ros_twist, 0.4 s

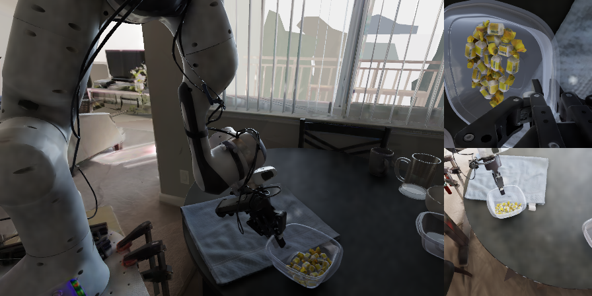R 484 -152 42, 21 -55 -81, -23 78 -58, 16. Camera 55 -508 557, 51 76 -40, 83 -55 0

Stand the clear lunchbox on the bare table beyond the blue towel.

twist: {linear: {x: 0.001, y: 0.001, z: 0.001}, angular: {x: 0.00, y: 0.00, z: -0.01}}
gripper: {position: 0.000}
